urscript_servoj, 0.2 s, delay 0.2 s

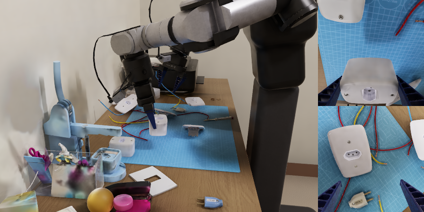R joints -62 -64 68 -121 -56 62 -66, 374 -122 127, 32 28 -90, 79 -60 10, 88. L joints -67 52 -63 -74 88 87 43, 372 217 101, -20 -4 -98, 18 -98 1, 79. Camera 209 1135 481, 15 -93 -33, -99 -16 0
servoj([-1.0804, -1.1140, 1.1795, -2.1120, -0.9741, 1.0746, -1.1606]) # right
rq_move(38) # right
servoj([-1.1707, 0.9009, -1.1050, -1.3000, 1.5339, 1.5234, 0.7469]) # left
rq_move(59) # left

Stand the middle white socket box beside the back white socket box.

servoj([-1.1550, -1.1116, 1.1972, -1.9408, -1.1314, 1.1368, -1.3642]) # right
rq_move(39) # right
servoj([-1.1567, 0.8853, -1.1290, -1.1689, 1.5109, 1.5052, 0.9793]) # left
rq_move(159) # left
